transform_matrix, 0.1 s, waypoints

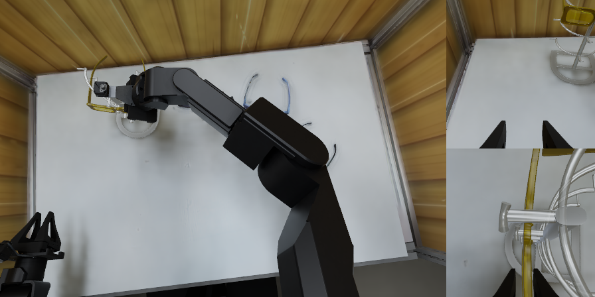R 505 111 188, 6 60 -79, 99 -10 0, 13. L 260 320 198, 94 -4 -34, -4 -100 0, 27. Camera 268 -98 833, 17 -2 -99, -11 -99 0
right matrix: 0.081 0.995 0.065 0.505 0.790 -0.104 0.604 0.111 0.608 0.002 -0.794 0.188; gripper: 0.013
left matrix: 0.339 -0.039 0.940 0.260 -0.011 -0.999 -0.038 0.320 0.941 0.003 -0.340 0.198; gripper: 0.027

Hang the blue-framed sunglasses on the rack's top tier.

right matrix: 0.086 0.994 0.060 0.503 0.791 -0.105 0.602 0.099 0.605 -0.004 -0.796 0.202; gripper: 0.012
left matrix: 0.340 -0.042 0.940 0.260 -0.009 -0.999 -0.041 0.320 0.941 0.005 -0.340 0.199
